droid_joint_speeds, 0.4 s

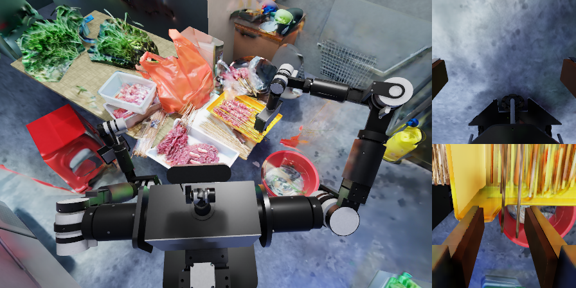R joints 37 71 -26 -89 125 80 11, 420 -284 137, 1 1 -100, 75 -67 0, 26. L joints -118 -109 86 -116 33 143 -21, 408 471 -104, -7 2 -100, 66 -75 -6, 74. Camera -184 -32 1048, 51 -2 -86, -5 -100 0

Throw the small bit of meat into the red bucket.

[0.06, 0.03, 0.05, 0.00, 0.05, 0.03, 0.03, 0.59, 0.00, 0.00, 0.00, 0.00, 0.00, 0.00, 0.00, 0.00]
